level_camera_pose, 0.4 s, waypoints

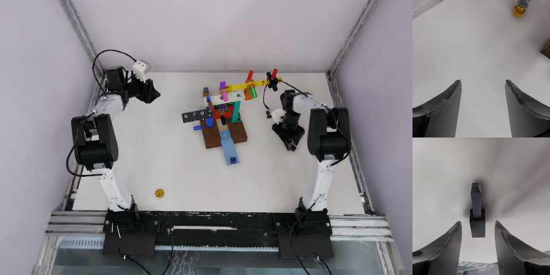R 349 970 512, 7 99 -9, 82 -1 57, 38. L -228 838 700, 60 43 67, 77 -8 -64, 49. Camera 990, -1 87 49, 100 1 0
R587743378507599491582499557038 L443710425560543567577492436049

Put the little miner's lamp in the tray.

L454715439573533559564494424049
